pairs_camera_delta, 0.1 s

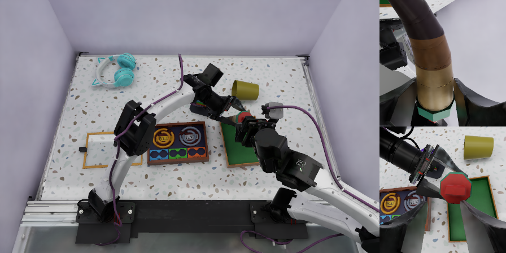R 179 -6 823, -14 -69 71, 97 3 23, 49. L 182 -25 914, 78 53 33, 54 -84 6, 49. Camera 964, 1 -48 -88

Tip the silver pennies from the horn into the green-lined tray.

R: position x=+17 y=+16 z=-26 rotation rx=-2.8 ry=+3.6 rz=+1.5 grip=+1 | L: position x=+0 y=+0 z=+0 rotation rx=-0.1 ry=+0.0 rz=+0.0 grip=-42
